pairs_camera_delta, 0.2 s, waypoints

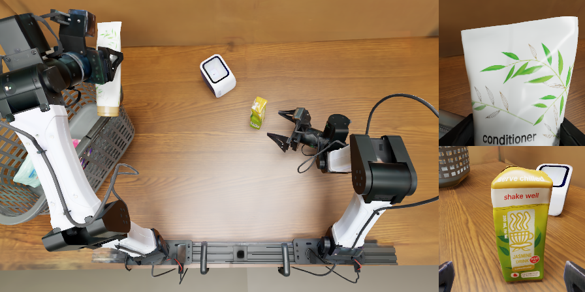R 182 -70 883, -87 -37 33, 47 -83 31, 85. L -251 -201 613, 27 -51 82, 96 19 -20, 55. Camera 899, -4 -33 -94

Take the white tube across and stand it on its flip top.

R: position x=-8 y=-15 z=-26 rotation rx=-3.5 ry=-6.3 rz=-1.8 grip=+1 | L: position x=+32 y=+3 z=-17 rotation rx=+2.6 ry=+4.4 rz=+0.8 grip=-5
